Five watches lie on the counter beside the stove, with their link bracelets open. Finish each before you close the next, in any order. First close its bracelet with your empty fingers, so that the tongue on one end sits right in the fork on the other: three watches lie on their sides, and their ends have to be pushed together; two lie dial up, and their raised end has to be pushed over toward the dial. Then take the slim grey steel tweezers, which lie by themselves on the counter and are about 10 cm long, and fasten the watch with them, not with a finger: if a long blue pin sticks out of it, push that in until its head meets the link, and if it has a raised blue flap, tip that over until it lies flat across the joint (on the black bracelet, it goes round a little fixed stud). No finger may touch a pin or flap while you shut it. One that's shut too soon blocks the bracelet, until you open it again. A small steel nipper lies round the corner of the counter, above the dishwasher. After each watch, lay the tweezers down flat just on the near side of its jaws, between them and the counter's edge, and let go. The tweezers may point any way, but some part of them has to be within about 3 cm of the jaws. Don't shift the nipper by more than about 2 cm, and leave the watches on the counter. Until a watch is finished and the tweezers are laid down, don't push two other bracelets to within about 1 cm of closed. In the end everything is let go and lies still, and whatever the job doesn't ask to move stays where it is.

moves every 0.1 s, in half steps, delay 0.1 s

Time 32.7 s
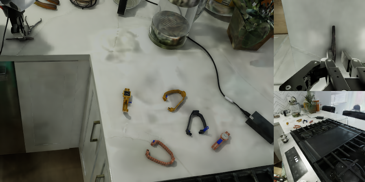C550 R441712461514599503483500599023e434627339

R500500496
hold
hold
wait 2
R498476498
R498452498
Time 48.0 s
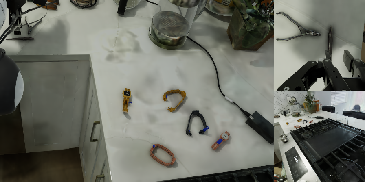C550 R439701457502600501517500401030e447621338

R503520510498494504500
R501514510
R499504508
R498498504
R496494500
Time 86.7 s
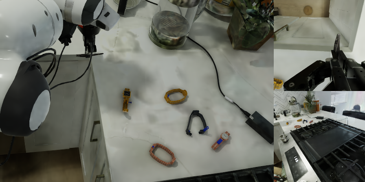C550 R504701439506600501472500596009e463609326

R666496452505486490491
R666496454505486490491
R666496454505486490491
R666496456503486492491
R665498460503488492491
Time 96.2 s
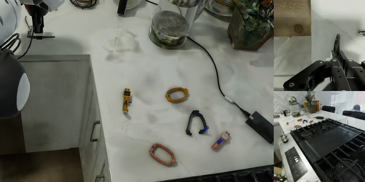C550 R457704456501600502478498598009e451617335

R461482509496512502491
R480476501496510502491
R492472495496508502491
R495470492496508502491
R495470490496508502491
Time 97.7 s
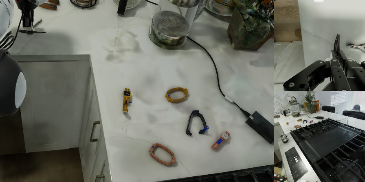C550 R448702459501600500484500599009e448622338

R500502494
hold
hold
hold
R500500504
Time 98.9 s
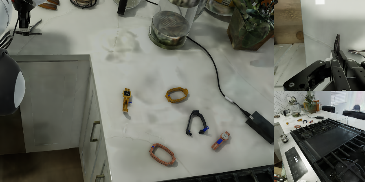C550 R445703457499600499483501599009e448621338

R480552527
R492544526
R498536524
R500528522
R501522520
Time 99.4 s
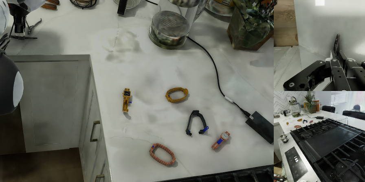C550 R441710458499600499483501599009e446624339

R501518520
R501516518
R501514518
R501512518
R501512518
R501512518
R501512516502500496514
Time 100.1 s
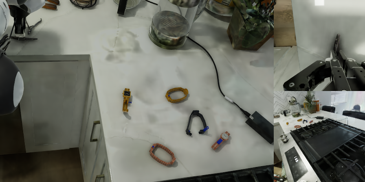C550 R441712458499600499483501599009e446625340

R501508514502500496514
R501502512502500496514
R500500500500500500506
hold
hold
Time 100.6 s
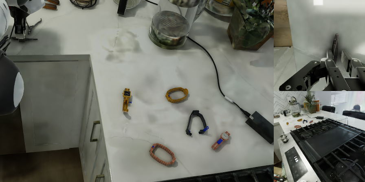C550 R441713460499600500484500599023e446626341

hold
R500474498
R502448498
R526416476500504500477
R552390448496506500477
R593408406494512500480
R624434371492518501489
R640466344492520503500
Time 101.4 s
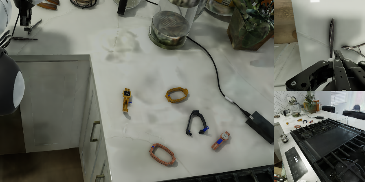C550 R449700459501600503488497599001e448620337

R642486332494520504500
R637496329496518504500
R629496329498516504500
R623496330500514504500
R620494334500514504500
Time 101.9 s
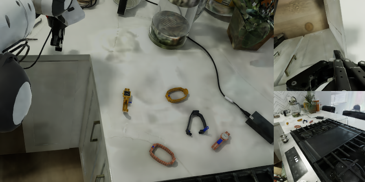C550 R479698437502600500504500600000e456603322

R620492336502512506500
R620492342502512506500
R619494346502512504500
R617494350502514504500
R615498354504512504500
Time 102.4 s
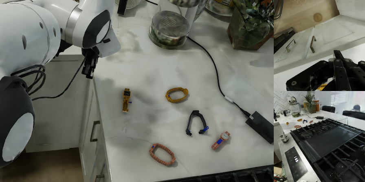C550 R507698412502600498518501598000e461594308

R613500358504512504500
R602502371504510504500
R589504384504508504500
R561504410504506502500
R541502431
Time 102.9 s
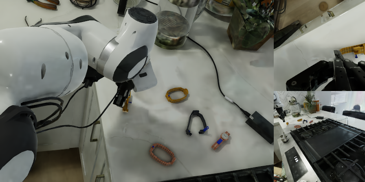C550 R530699391501600498529501596000e465591299

R513500455
R494498471504496504500
R485496483504494504500
R481494487504494504500
R483494487502492502500
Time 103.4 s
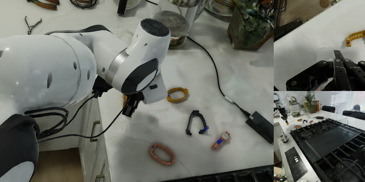C550 R537700384501600498533501594000e466590297

R483494485502492502500
R485494487502494502500
R489494491
R492496493
hold
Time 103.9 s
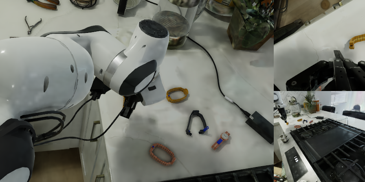C550 R535699382500600499530501595000e465589295

hold
R504504502
R504504504
R504502504
R504502504
R504502504
R504502504
R504502504
R504502504
R506518506
R505534510
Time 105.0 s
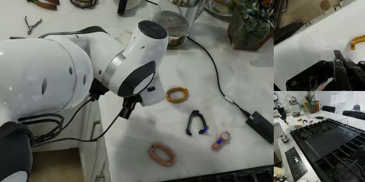C550 R534699382500600500530500595000e465589294

R505546512
R503552514
R503540520
R502526528
R504510534
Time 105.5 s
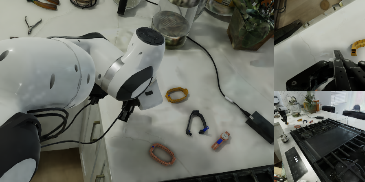C550 R535706384500600499530501595000e466591299

R505500540
R507498541
R505500540
R505500538
R503502538
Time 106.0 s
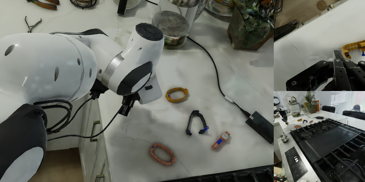C550 R535707390501600501529499596000e467593302

R502500528
R501500516
R498498506
R496496500496504504500
R494496498496504504500
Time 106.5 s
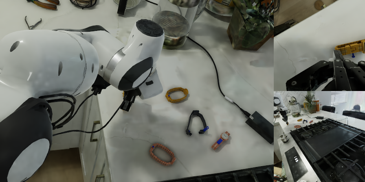C550 R536708395501600501529498596000e468595306

R496496498
R498498498
hold
hold
hold
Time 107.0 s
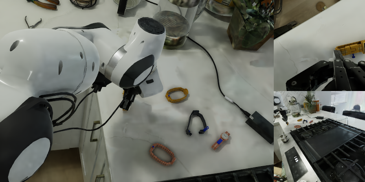C550 R535707395500600500530500595000e468595306

hold
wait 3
R489478507
R481458515
R439454542500492498530
R401456565500484498530
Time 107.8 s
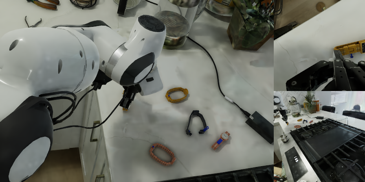C550 R535706396499600500531501595002e468595307

R366470585500478498527
R349480591500476498518
R349488593498476496509
R357494592498476496500
R365498595496476494500
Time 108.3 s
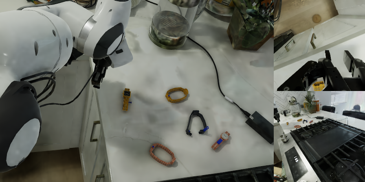C550 R508701413497600501518499598031e462595309

R371502597496476494500
R372504601496478494500
R372506607498478494500
R372506609499476492500
R372508611499476492500
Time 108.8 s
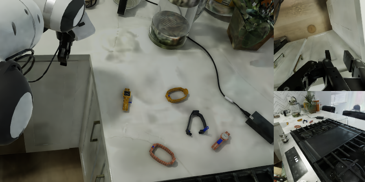C550 R479700431497600501504499600031e457600318

R372510611499476492500
R372514613498478494500
R386516608498480494500
R400518601500482494500
R428518585501486492500
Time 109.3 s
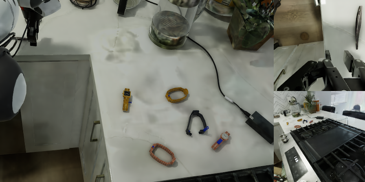C550 R452702449497600500489500599031e450611330

R449514570501488492500
R476508550501494492500
R496502534502496494500
R506498523502498494500
R511496513
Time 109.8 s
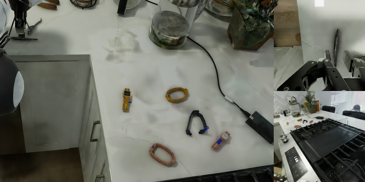C550 R442704458498600499484500599031e447623339

R511496509
R512498507
R508500505
R504502502
hold
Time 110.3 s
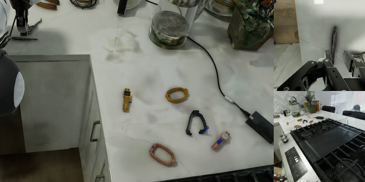C550 R443704459500600500483500599031e447624339

hold
hold
hold
hold
hold
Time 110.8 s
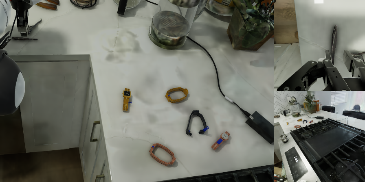C550 R443704459500600500483500599031e447624339

hold
R494512500
R488526499
R486536499
R486540499
R490536501
R494528504
R496522504
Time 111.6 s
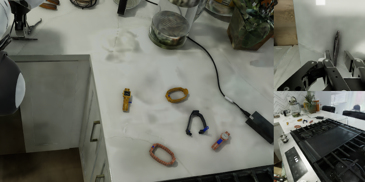C550 R441709459500600498483502599031e447626340

R498518504
R498518504
R498518504
R498516504
R498512504
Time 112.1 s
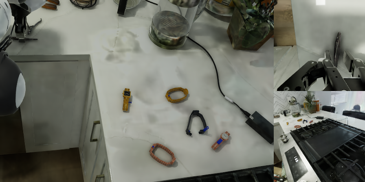C550 R441711459500600498483502599031e447626341

R498508504
R498506504
R498506500
hold
R500500494
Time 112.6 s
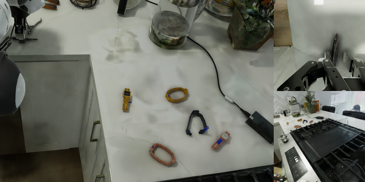C550 R441713460500600500483500599031e447627341

R503500492
R503500492
R503500492
R502500494
hold
